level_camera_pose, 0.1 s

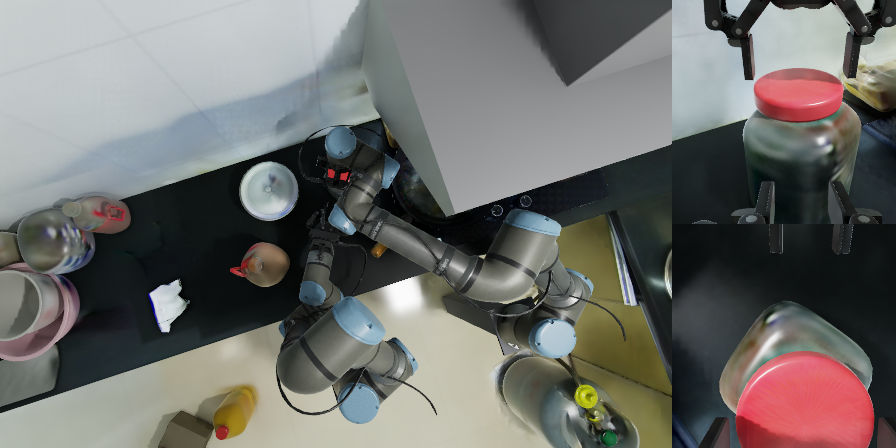R 14 1184 282, 0 100 -1, -98 1 20, 88. L -14 1215 167, 20 38 90, 98 0 -22, 36. Camera 1330, 0 100 9, 100 0 0
R504796321500600499402501520088 L496804292520538590598500478036

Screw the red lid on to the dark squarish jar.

R504794321500600499402500520088 L496803292520538590598500478078
